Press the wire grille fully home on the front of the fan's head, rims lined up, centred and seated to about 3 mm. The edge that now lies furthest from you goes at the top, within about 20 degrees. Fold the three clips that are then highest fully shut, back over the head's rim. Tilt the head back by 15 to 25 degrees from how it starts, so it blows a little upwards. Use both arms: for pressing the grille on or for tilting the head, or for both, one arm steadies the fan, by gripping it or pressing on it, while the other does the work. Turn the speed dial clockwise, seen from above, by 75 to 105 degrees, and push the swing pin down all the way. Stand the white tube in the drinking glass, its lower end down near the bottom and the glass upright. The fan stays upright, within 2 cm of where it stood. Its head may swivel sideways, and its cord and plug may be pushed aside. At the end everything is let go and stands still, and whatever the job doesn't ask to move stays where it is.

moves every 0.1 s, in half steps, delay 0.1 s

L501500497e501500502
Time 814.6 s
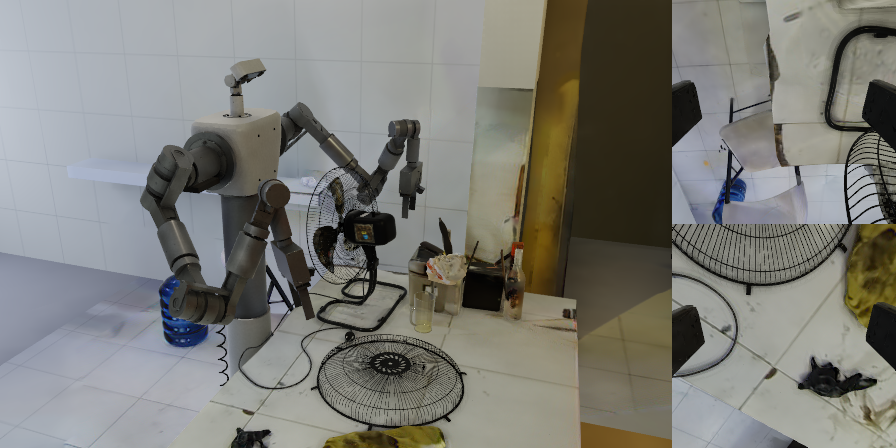C520 R479673591525597492531484406094e428658566 L570673784498600501462500407094e542652822

R499504503 L507502489497504497500e500500504
R500504504 L512506481492508495500e500500511
R499502503 L517508472489508493500e501498519
L521510466488512492500e502496523
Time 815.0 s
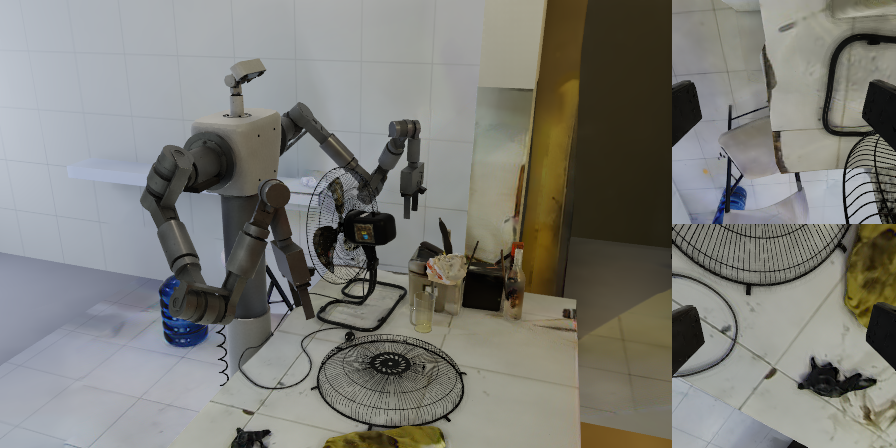C520 R479673591525597492531484406094e428658566 L573674780501600495459496409094e542652825

L526510460486516490500e502494527
L527510453483516489500e502492533
L530510448481518488500e501492538
L531508446480522486500e502490540
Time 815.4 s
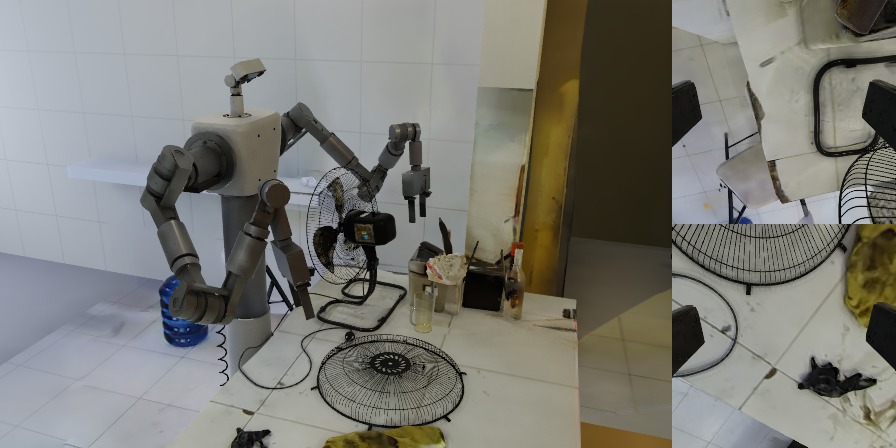C520 R479673591525597492531484406094e428658566 L579676770508598482446489416094e543650832

L531508446479522484500e501488542
L528506444479522484500e501486547
L526504443479524484500e501484547
L524500444478524482500e499484548
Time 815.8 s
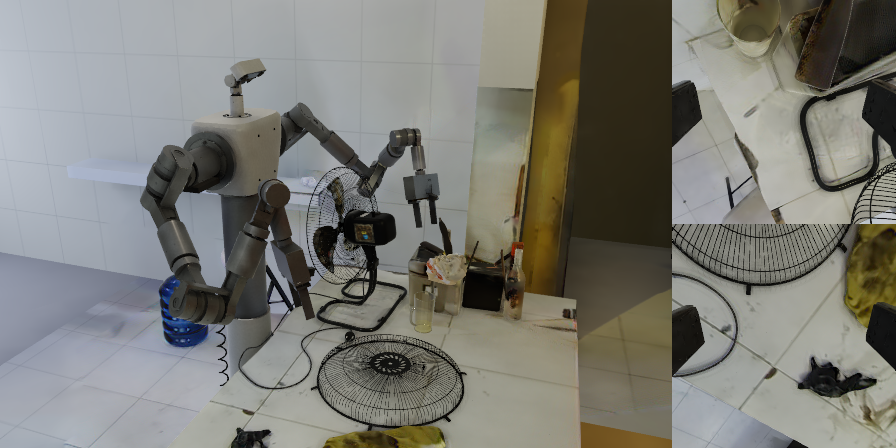C520 R479673591525597492531484406094e428658566 L586677758514593465430484430094e543647842

L523498447476524481500e498482550
L519496448476524481500e495482549
L517494453478520481500e496480546
L512492459478520482500e495478544
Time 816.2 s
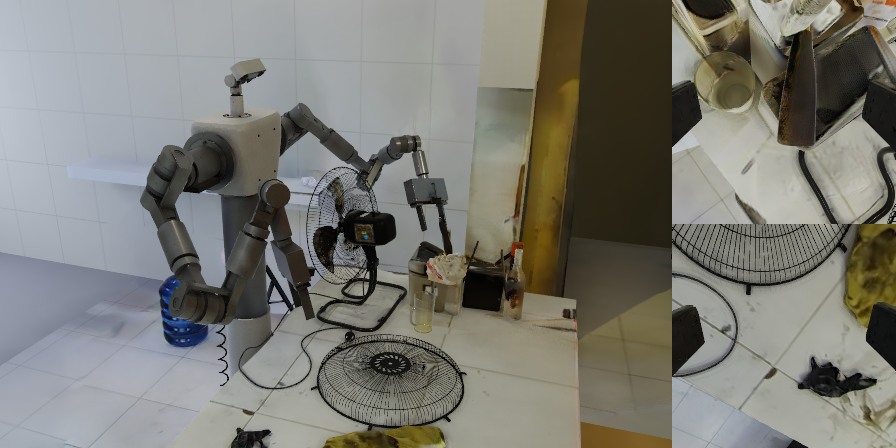C520 R479673591525597492531484406094e428658566 L590676747520582447417485446094e542642853

L510490464478518482500e493478543
L510488470480516482500e492480541
L510486475482516481500e493480537
L509484478481512484500e493478537
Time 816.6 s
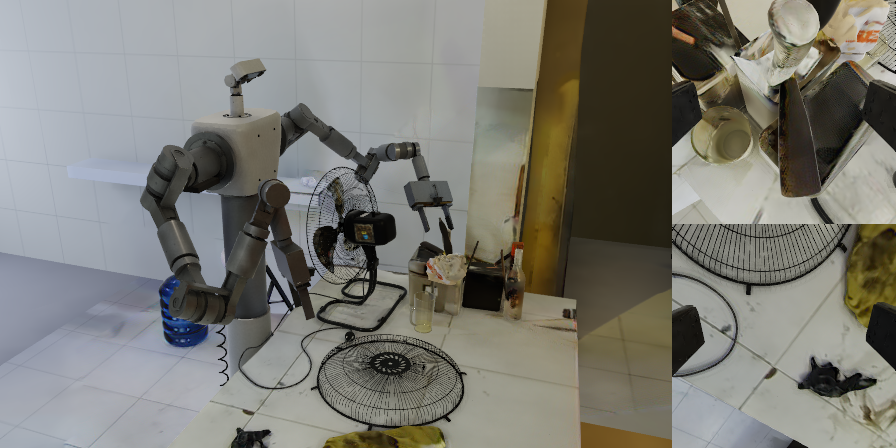C520 R479673591525597492531484406094e428658566 L593673741522570432409491460094e541637862

L506484483484510485500e491480533
L504484488485510484500e492484529
L503486492486508486500e493486526
L502488495488506490500e493486522
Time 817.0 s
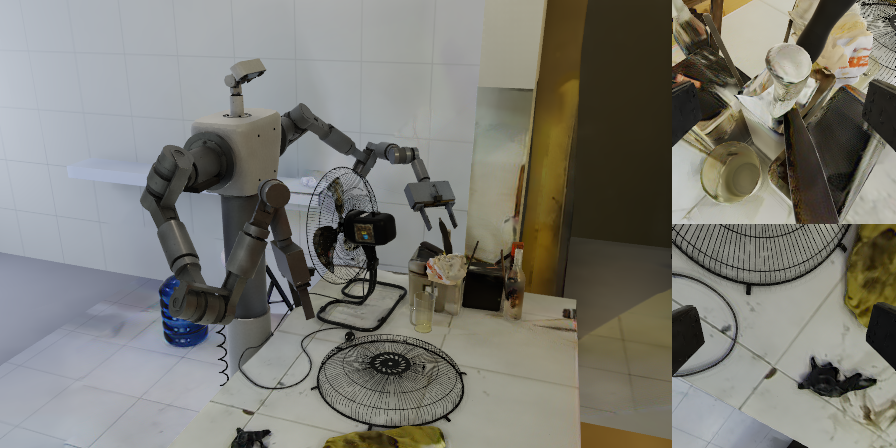C520 R479673591525597492531484406094e428658566 L594670738525559423405497468094e539633868

L502488495491504493500e495490515
L502490495493502494500e497494510
L499494496496502495500e498496505
L497498497e500500500
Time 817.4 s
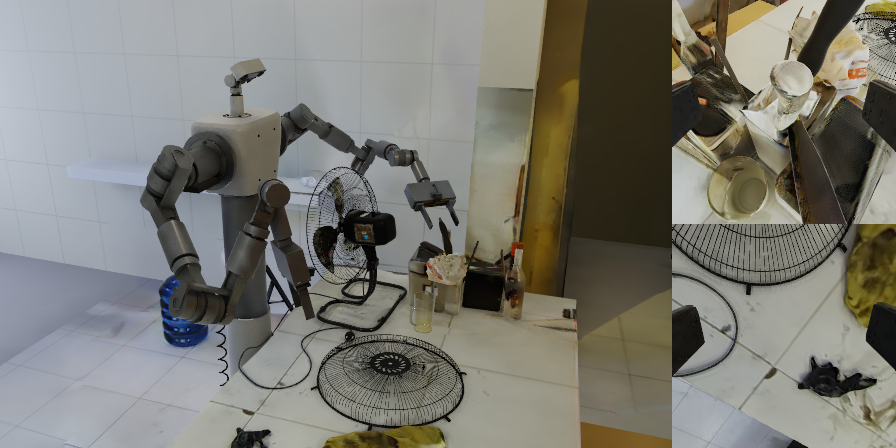C520 R479673591525597492531484406094e428658566 L595669738526554420405500469094e538631871

L499498496
L498498494
L496498495
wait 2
R514512491503518501460 L500504494500500500462
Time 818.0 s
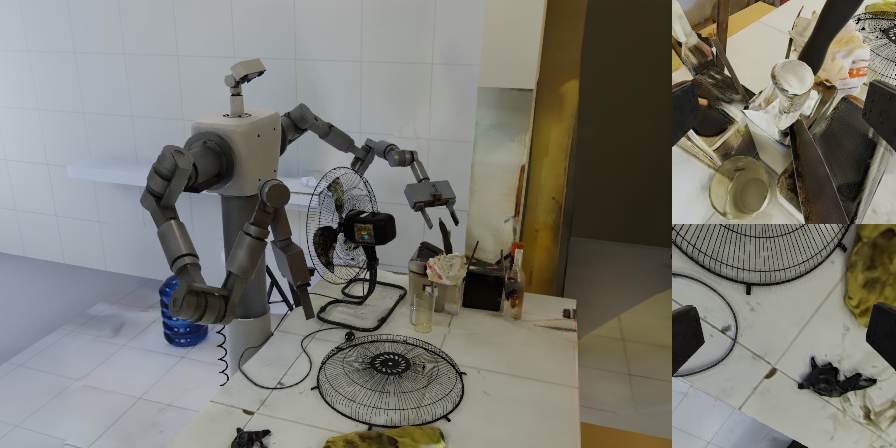C520 R479673591525597492531484406094e428659566 L595669738526554420405500470094e538632871

R525526480504536500460 L500508489500500500462
R537542469509558501460 L500512483500500500482
R549552460511578502466e500514513 L500514478
R555556458511582502482e508512516 L500516477
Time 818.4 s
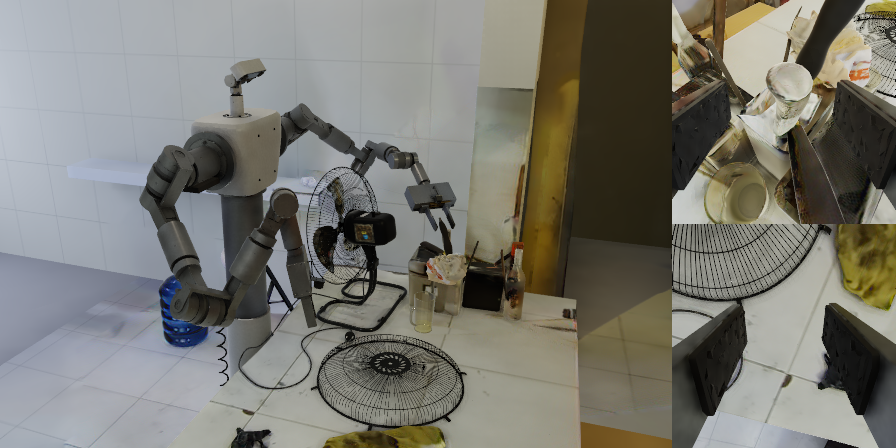C520 R486682584519598488487490401030e428661569 L595671735526554420405501470058e539634868

R555556458511580502494 L500516477e499532475
R553556459511580502500 L499514481e498532477
R553556459511580502500 L500512483
R555556460511580502500 L500508487
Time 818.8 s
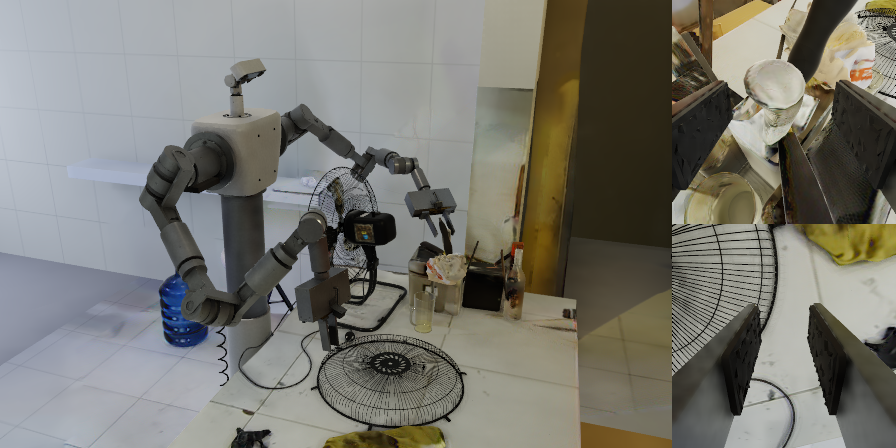C520 R498694574510599488431498428026e433664575 L595675730525554420405500470058e539639864

R555554460511580500500 L499504492
R554554461513580500500 L501502497
R553554459513580501500
R555554460511580502500
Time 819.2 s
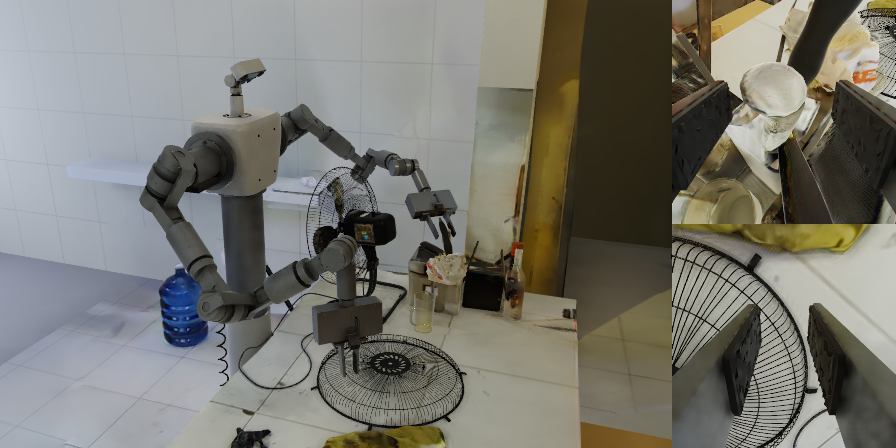C520 R510707565502600494401501483025e441663581 L595675730525554420405500470057e539640863

R558554461511580502500
R543570471509560501500 Le497510497
R529586481506538500500 Le496510495
R514586491503518501500
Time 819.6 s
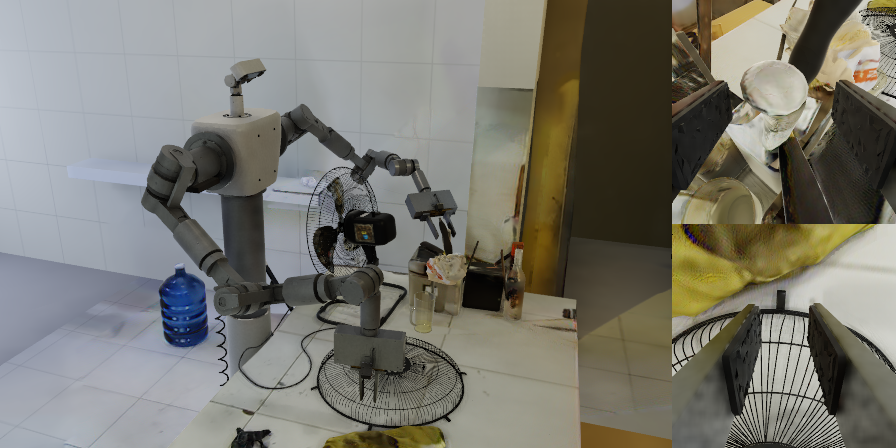C520 R519722558500600500405500530025e449660585 L595675730525555420405500470057e539641863

R504578499
R500554500
R498532501
R500512500
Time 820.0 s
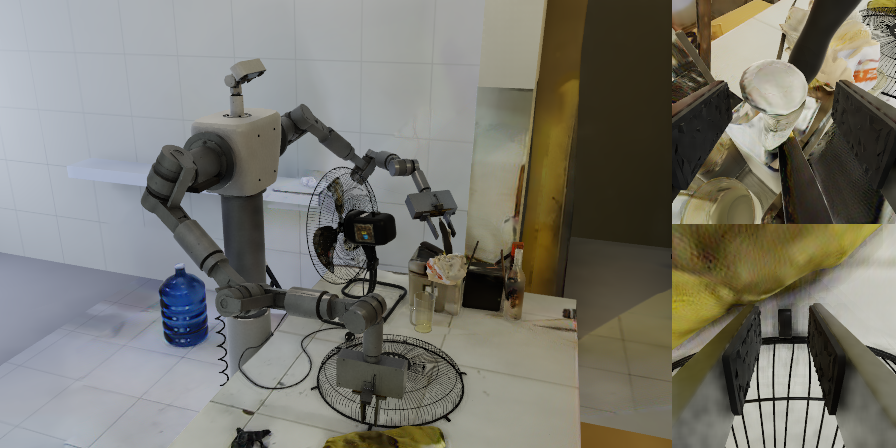C520 R520734558500600500405500532025e449661587 L595675730525555420405500470057e539641863

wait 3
R499506503
R498510505
R501506515
R508500522
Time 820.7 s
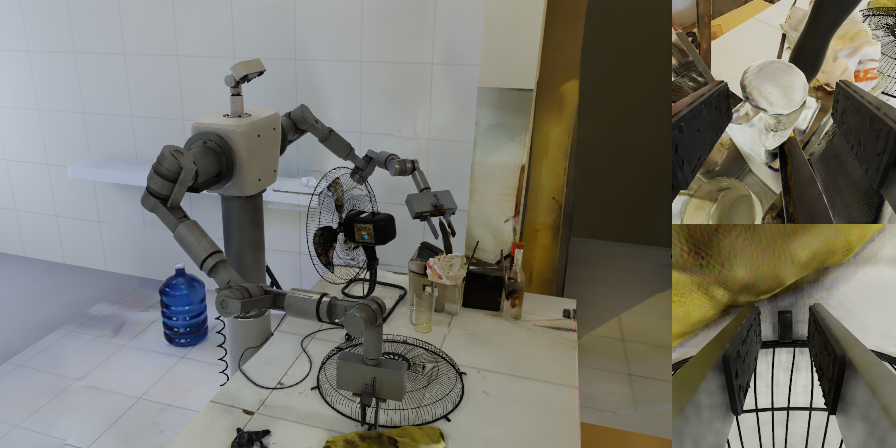C520 R520735559500600500405500532025e449662588 L595675730525555420405500470057e539641863

R508500521
R505500513
R499500498
R495500487
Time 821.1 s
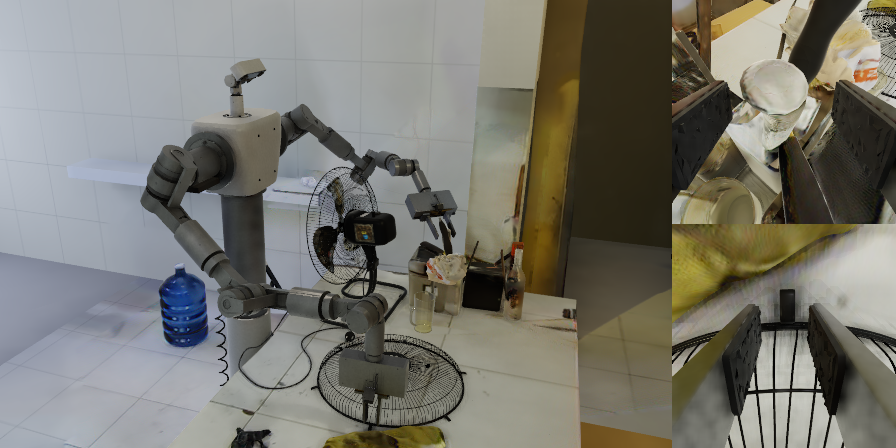C520 R521735562500600500405500532025e449662589 L595675730525555420405500470057e539641863

R496500489
R497500493
R499500496
hold
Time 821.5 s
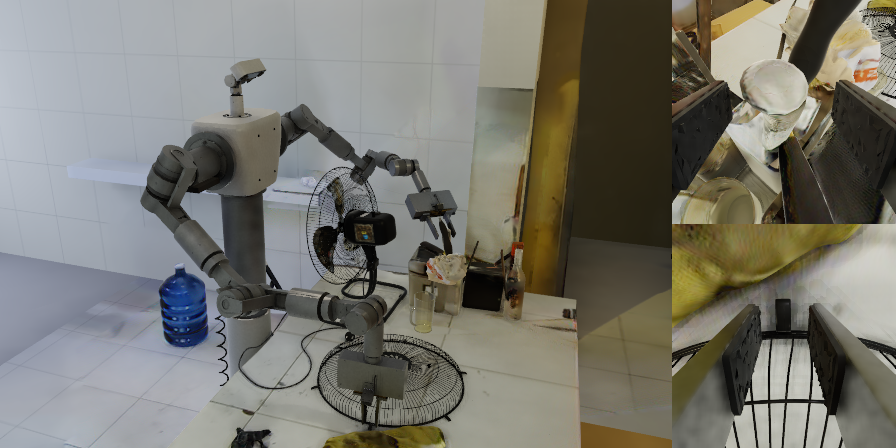C520 R520736561500600500405500532025e449662589 L595675730525555420405500470057e539641863

hold
hold
R499502498500500500493 L500500500500500500469
R499504498500500500493 L500500500500500500469
R501504497 L500500500500500500488
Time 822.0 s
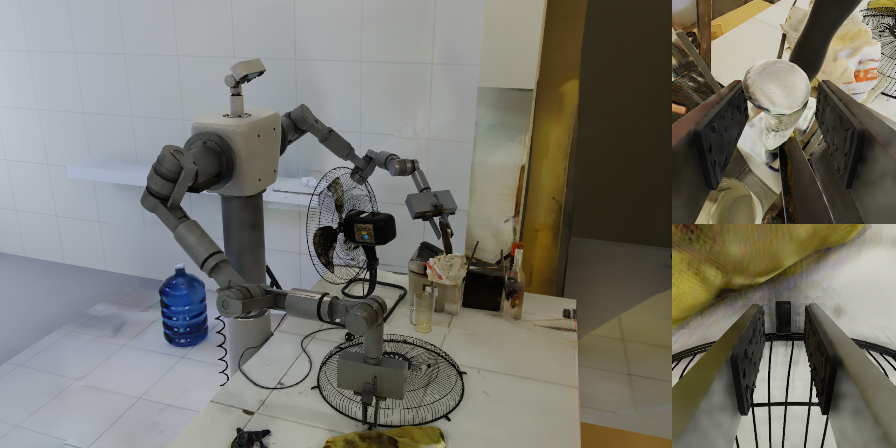C520 R520736560500600500405500532020e449662589 L595675730526555420405500470034e539641863

R501504497 L499500498500500500493
R499504498 L500500500500500500493
R499504496 L500500500500500500493
R499504496
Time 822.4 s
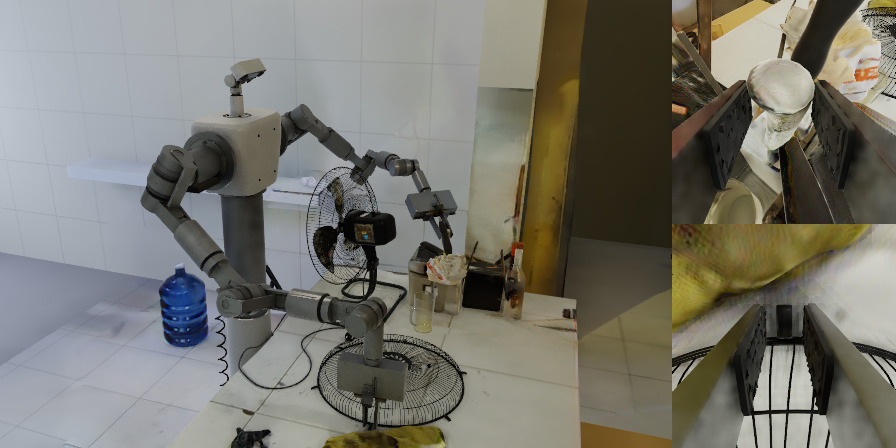C520 R520737560500600500405500532020e449662588 L595675730526555420405501470034e539641862

R499504498
R499504498
R499504498
R499504498
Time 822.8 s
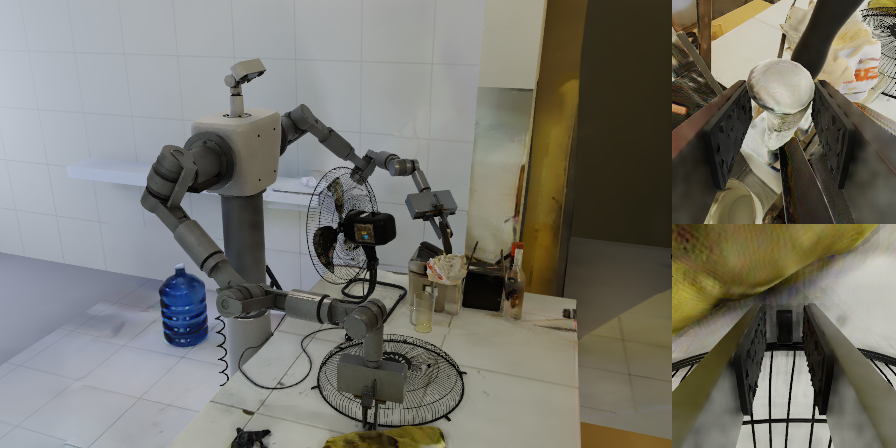C520 R520738560500600500405500532020e449662588 L595675730526555420405501470034e539641862

R499504498
R499504498
R500504500
R500506500
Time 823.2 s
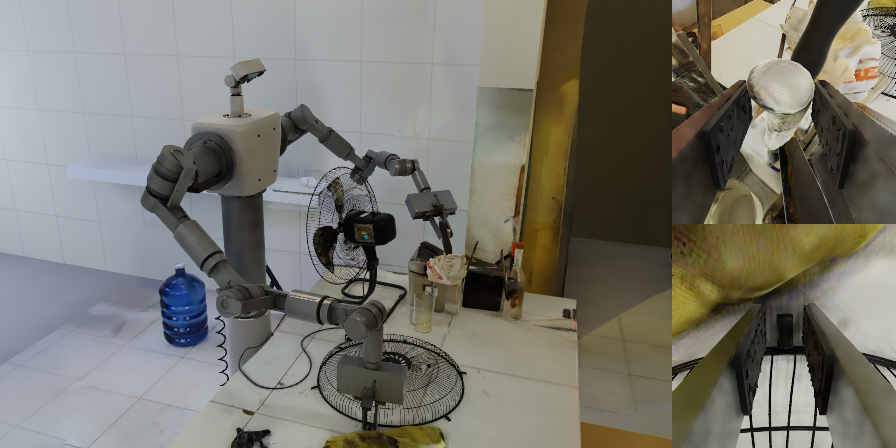C520 R520738559500600500405500532020e448662588 L595675730526555420405501470034e539641862

R500506500
hold
R500504500
R500504500
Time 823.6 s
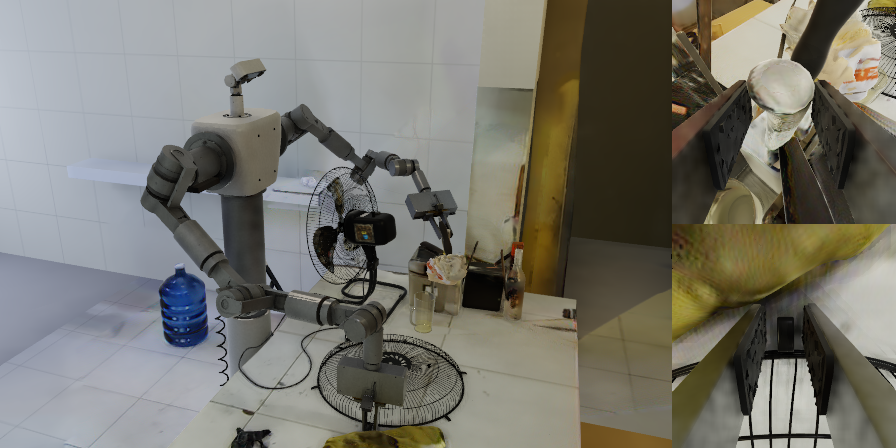C520 R520739559500600500405500532019e449662588 L595675730526555420405501470034e539641862

R500500500
hold
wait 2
R500500500500500500481 L500484500
R500500500500500500481 L500468500
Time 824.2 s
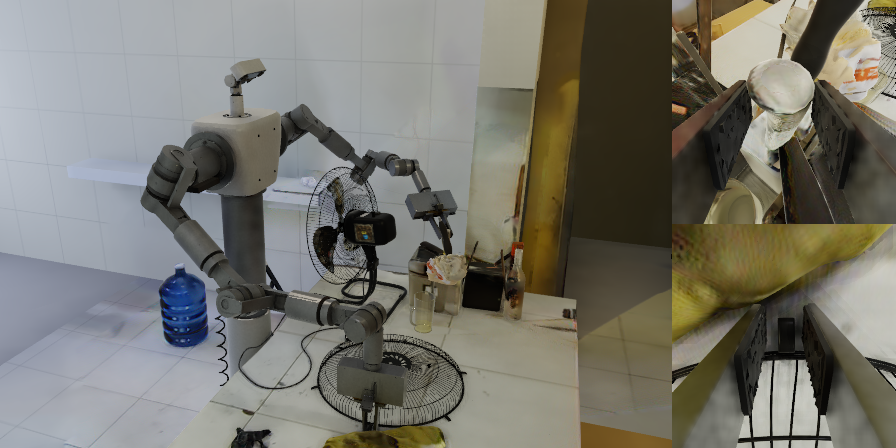C520 R520739559500600500405500532009e449662588 L595675730525555421405501470034e539640862

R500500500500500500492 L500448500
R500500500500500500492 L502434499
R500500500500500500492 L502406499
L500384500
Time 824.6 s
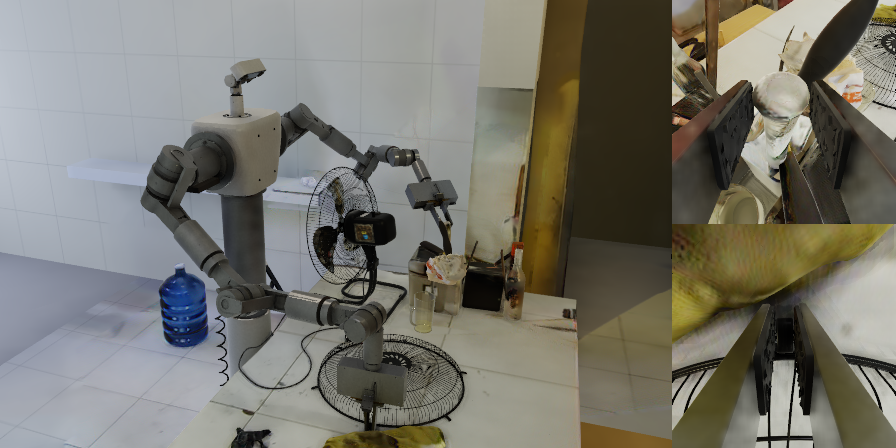C520 R520739559500600500405500532009e448662588 L595660729525555420405500470029e543633862

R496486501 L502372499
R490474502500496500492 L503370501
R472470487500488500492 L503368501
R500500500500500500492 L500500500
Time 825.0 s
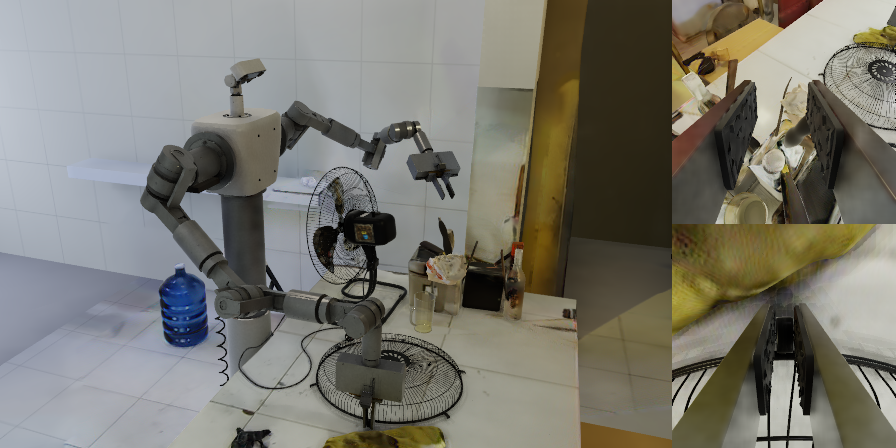C520 R518734558501600500404501528009e447663588 L595633729525555420405500470027e547621861

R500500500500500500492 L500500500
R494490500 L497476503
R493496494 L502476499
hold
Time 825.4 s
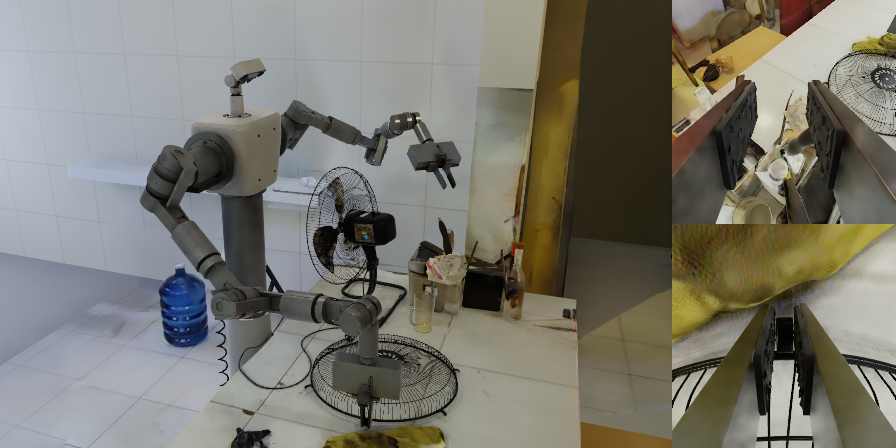C520 R517735558500600500404500528009e446663586 L595631729526554420405501470027e548618861

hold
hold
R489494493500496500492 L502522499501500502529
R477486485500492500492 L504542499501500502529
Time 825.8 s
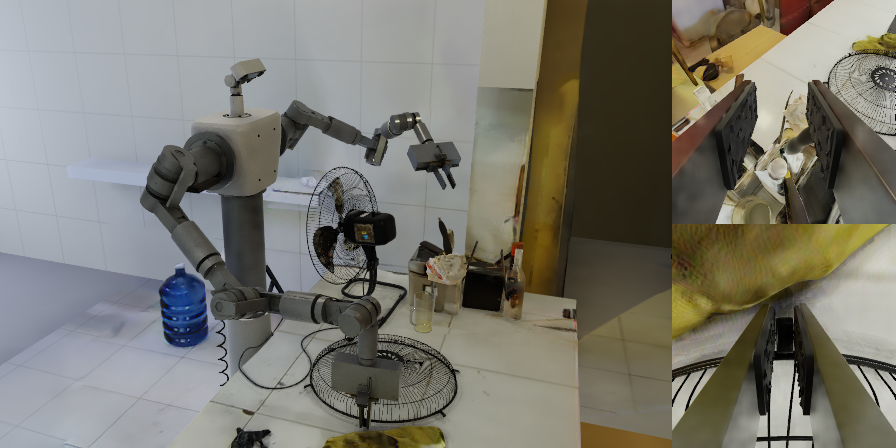C520 R517734558500600500404500527009e444664585 L595633730525554420405500470046e548620861

R460482474500486500492 L504570499500500500511
R447480467500484500492 L506592498
R441488462500482500492 L506602498
R439498463500480500492 L505600496
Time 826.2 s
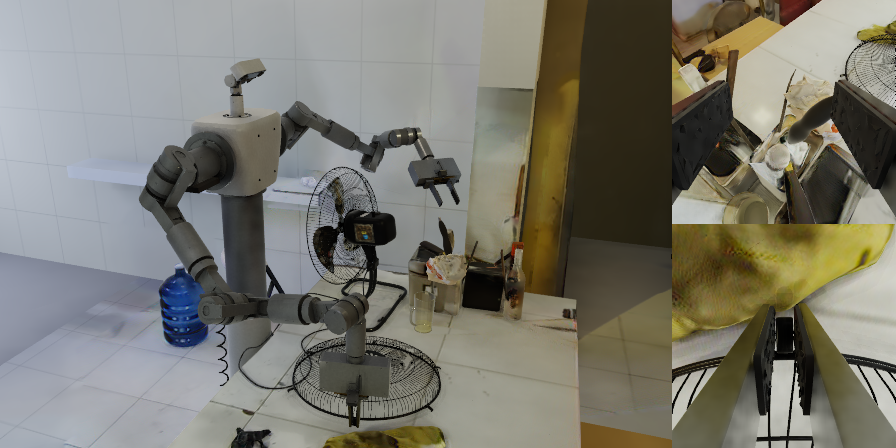C520 R507730551501600500401501515009e436666581 L597651729525554420405500470056e545628861

R436500473500478500492 L503590497
R438500483500478500492 L501580497
R447502501500476500492 L500564500
R454502515501478502492 L500550500
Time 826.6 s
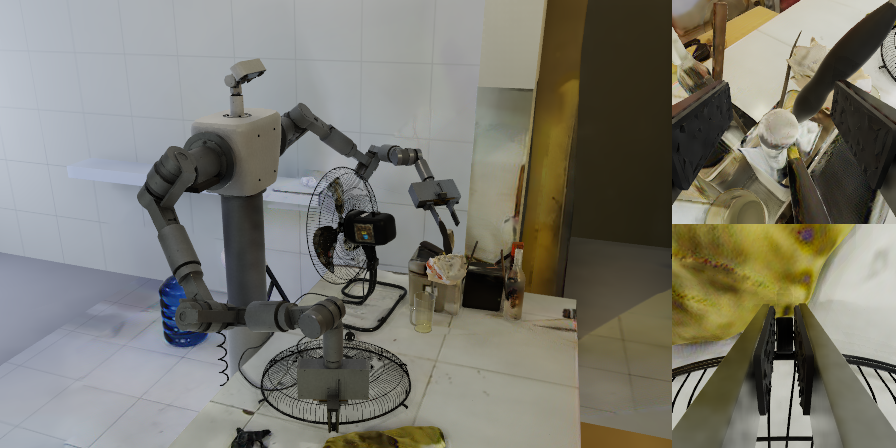C520 R494730548501600500400501499009e426670577 L597668729525555420405500470056e541637861

R467502515501484502492 L500540500
R482500509500490500492 L498534501
R491500504 L498524501
L500514500
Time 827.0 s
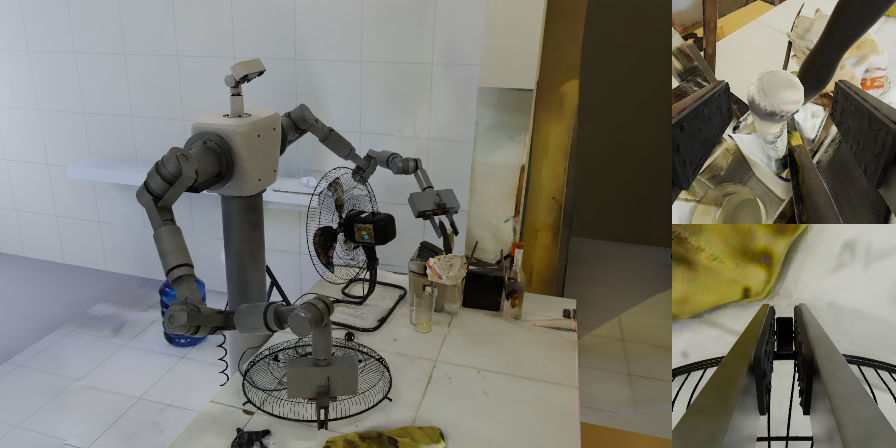C520 R490730551500600500400500491009e420672576 L597675729525555420405500470056e540641861

L500506500
hold
hold
hold
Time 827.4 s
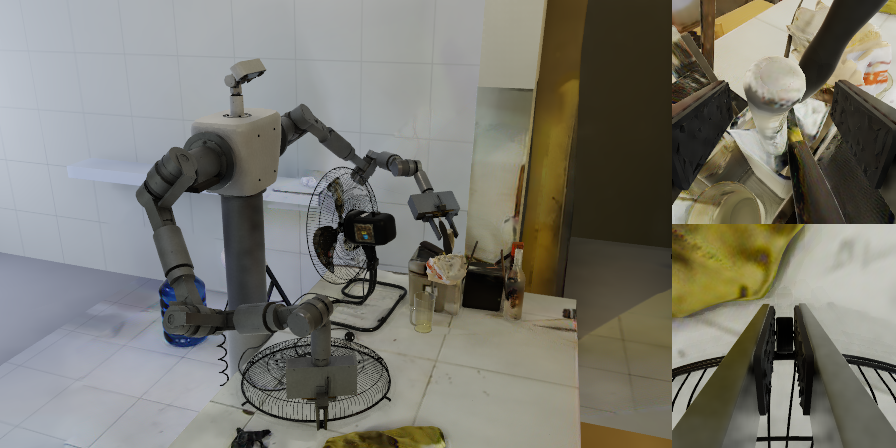C520 R490730551500600500400500491009e420672576 L598676729525555420405500470056e539641861

hold
hold
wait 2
L502500499500500500463
L504500500500500500463
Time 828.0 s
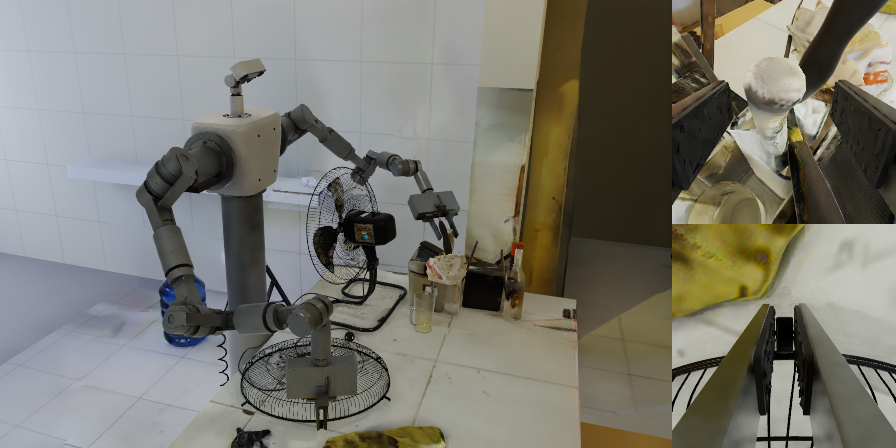C520 R490730551500600500400500491009e420672576 L598676729525555420405500470037e539641861

L504500500500500500483
L502500499501500502490
L500500500501500502490
L500500500500500500490
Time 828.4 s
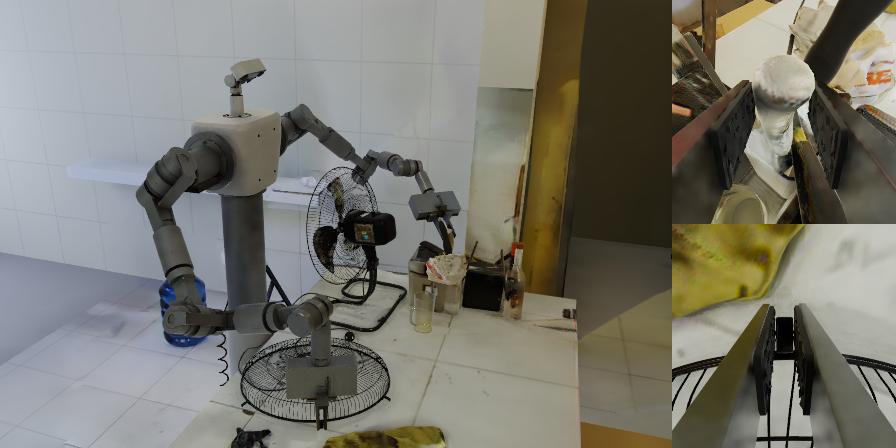C520 R490730551500600500400500491009e420672576 L598676729525555420405500470030e540641861

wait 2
L500488500
L500474500
L500456500
L500442500499500498490
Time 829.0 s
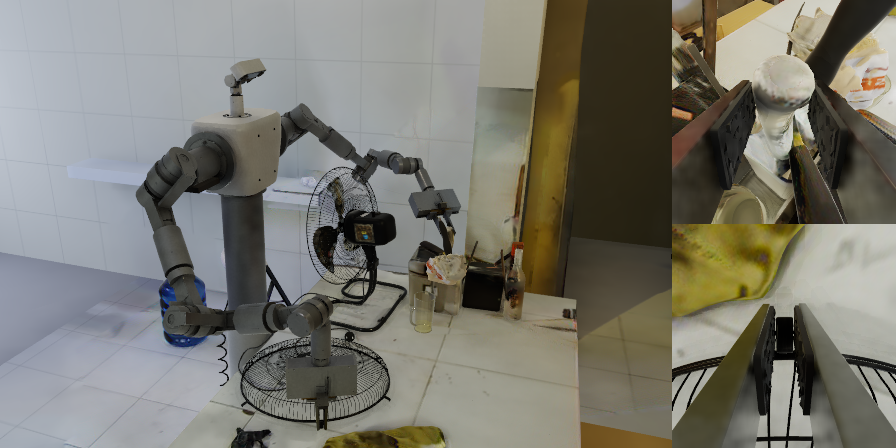C520 R490730551500600500400500491009e420672576 L598672729525555421405500470030e541638861

L500426500
L500414500
L502400499
L502390499
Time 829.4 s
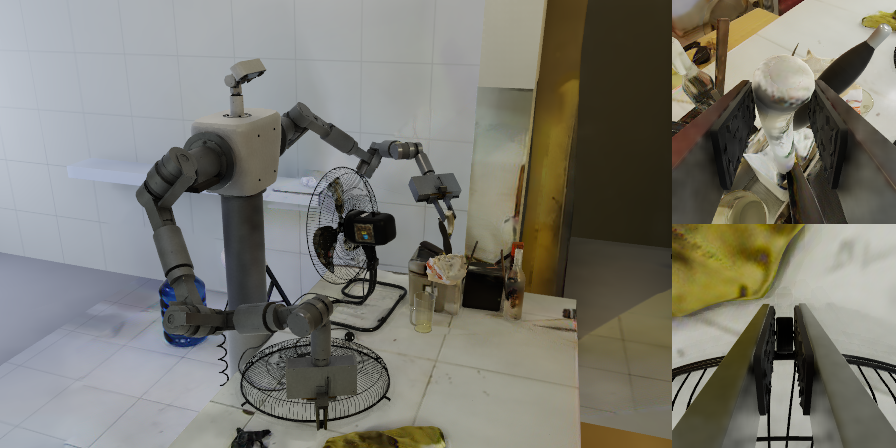C520 R490730551500600500400500491009e420672576 L597654729525555420405500470030e545629861

L502386499
L500388500
L500388500
L500388500
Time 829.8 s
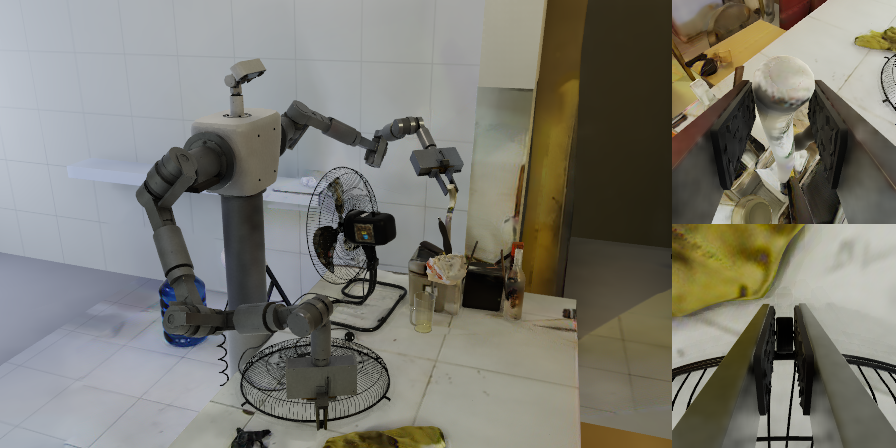C520 R490730551500600500400500490009e420672576 L597630729525555420405500470030e549617859

L472400494497504499490
L445412489497508499490
L426438474500512500490
L412458459502516499490e514498458
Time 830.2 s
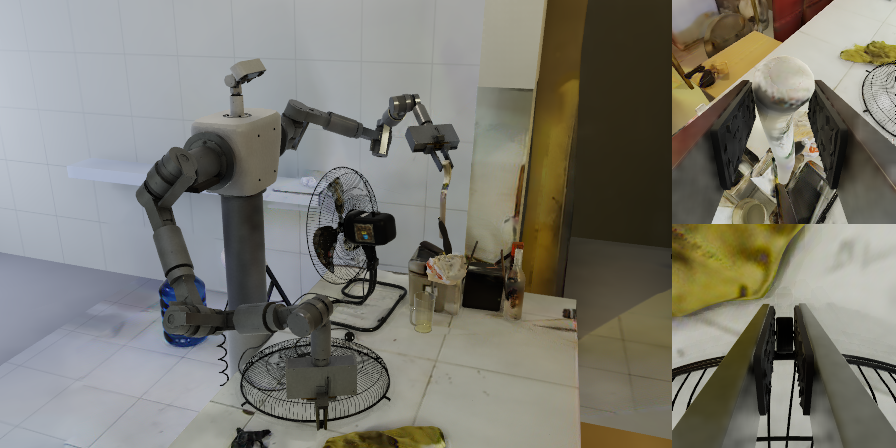C520 R490730551500600500400500490009e420672576 L588611726521554418403500475030e552608854

L424476435499520498490e521516430
L439490412500520500490
L444498403500520500490
L447502400499520498490e514524396
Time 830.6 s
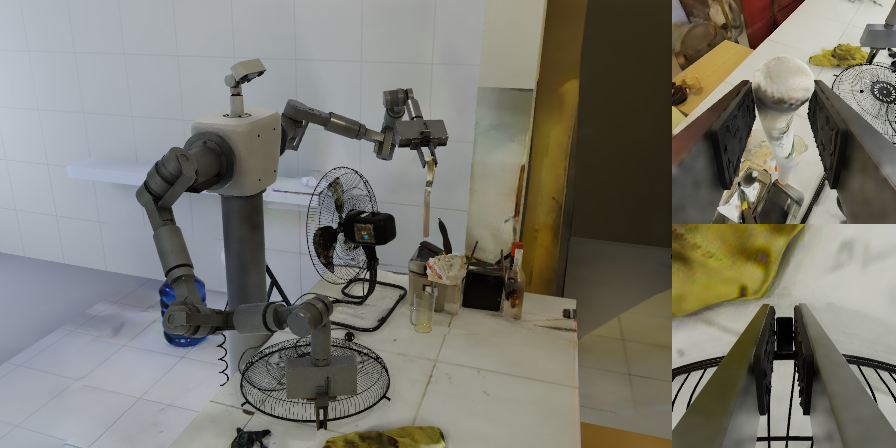C520 R490730551500600500400500490009e420672576 L573608709509554416401500490030e556610839

L466528404500520500490e508544397
L477550406499520503490
L489566421499516503490
L497576430500516500490
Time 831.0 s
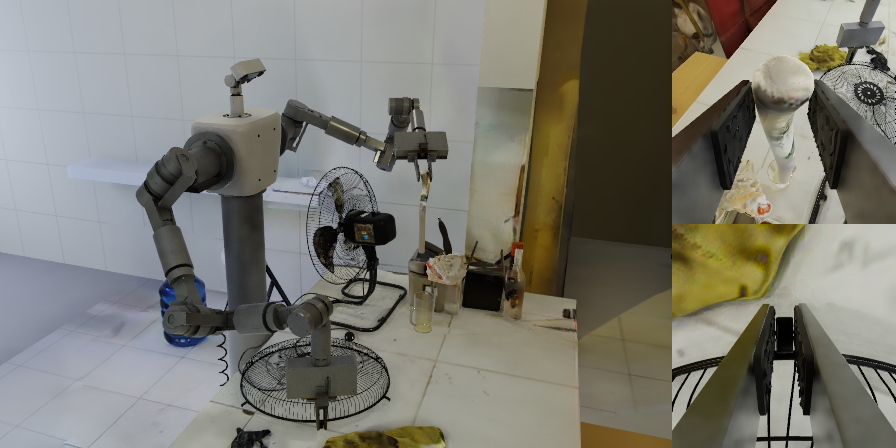C520 R490730551500600500400500490009e420672576 L568617690497554416400501504030e557618822

L502584459500508500490e483566460
L502586482e479574484
L506580493
L506568498
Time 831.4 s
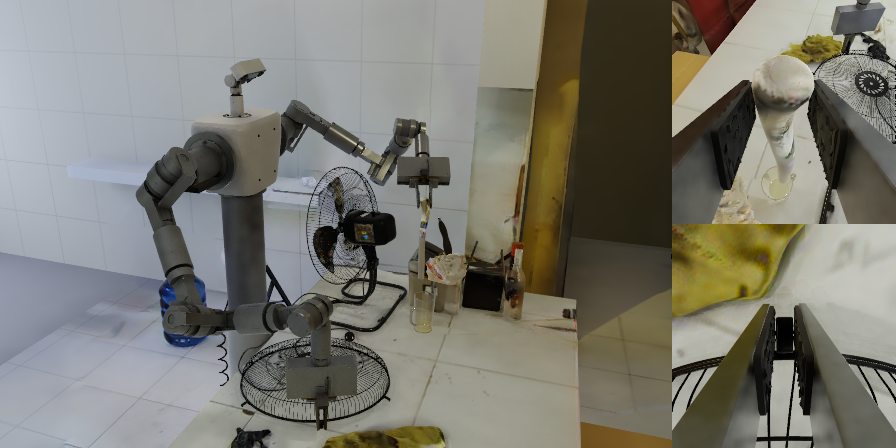C520 R490730551500600500400500490009e420672576 L568636683493554416400500508030e554629816

L504546499
L504528499
L502514499
L500504500
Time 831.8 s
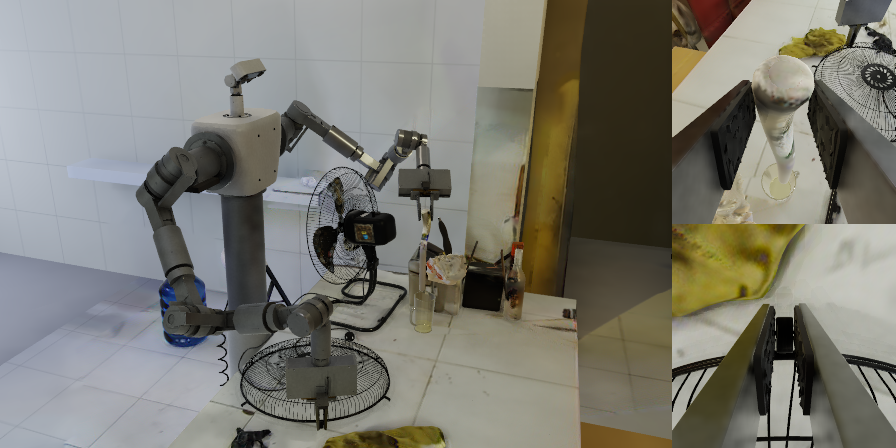C520 R490730551500600500400500490009e420672576 L569642683494554416400500508030e552634817

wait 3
L506506500
L514514497
L509532496
L502548499
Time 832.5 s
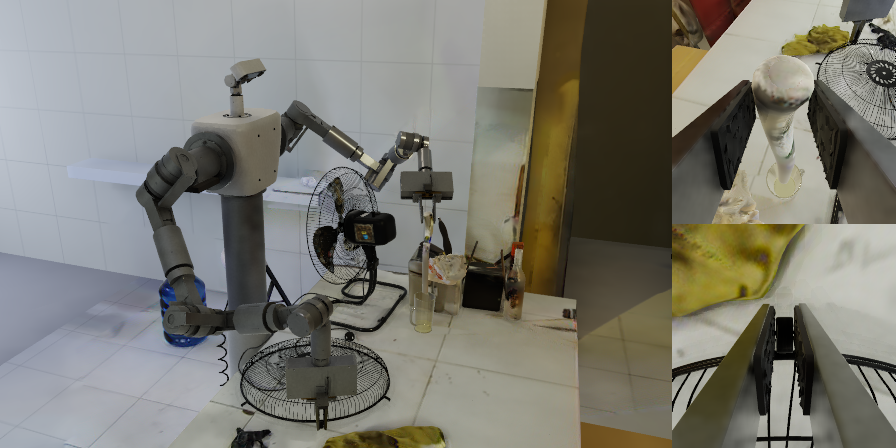C520 R490730551500600500400500490009e420672576 L571646683494554416400501508029e551635816

L497562493504500500490
L494570483510500498490
L490570478511500496490
L490570478509500496490
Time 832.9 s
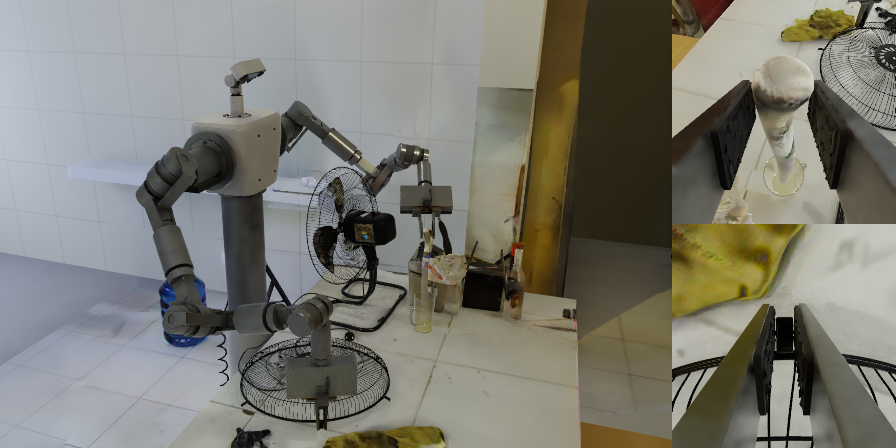C520 R490730551500600500400500490009e420672576 L570660680495559419400502508029e549640814

L493566488
L496560495502500499490
L499540498e481534490
L499522498e483528489
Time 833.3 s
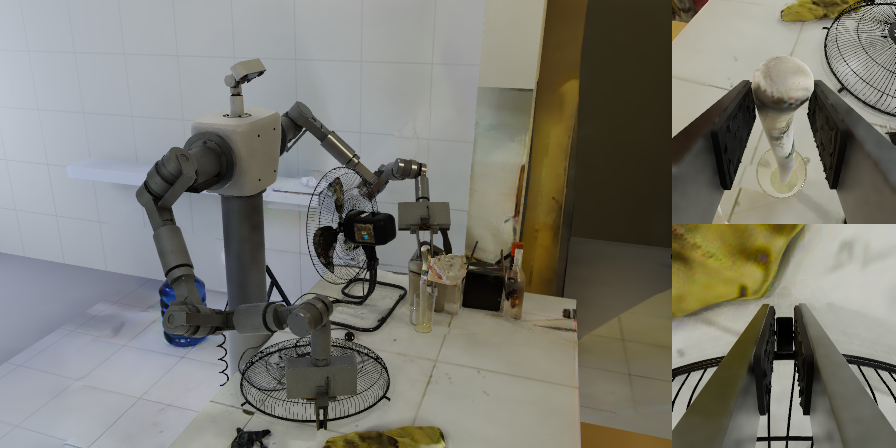C520 R490730551500600500400500490009e420672576 L569673678495561421400502508029e546645812

L497512499
L498504501
hold
hold
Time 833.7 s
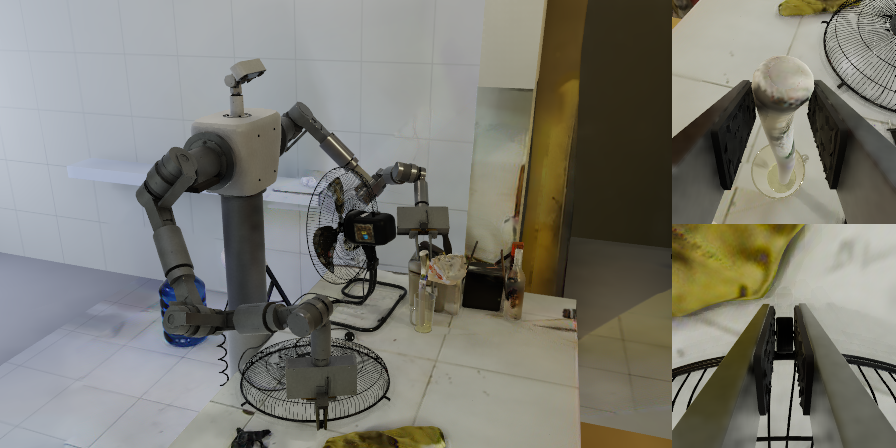C520 R490730551500600500400500490009e420672576 L569675678495561421400502508029e545648811

hold
L500504500
L502504499
L500504500
L500504500
L500506500
L500500500
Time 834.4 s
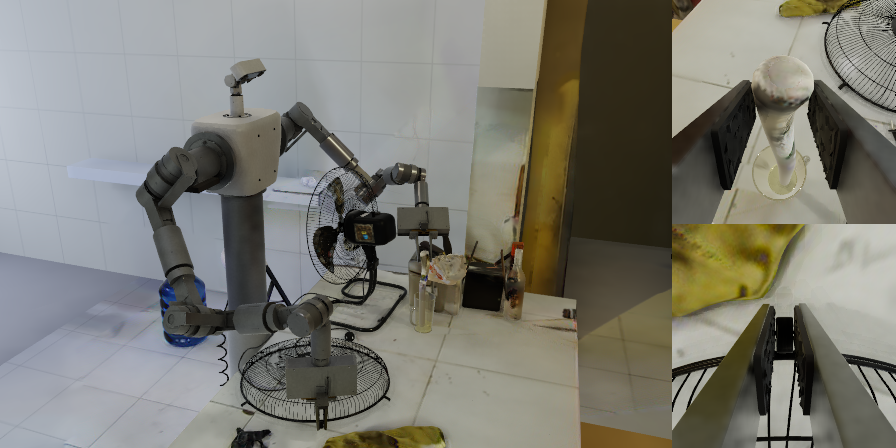C520 R490730551500600500400500490009e420672576 L569675678495561421400502508029e545648811

L500500500
hold
hold
L500500500500500500522
L500500500500500500522
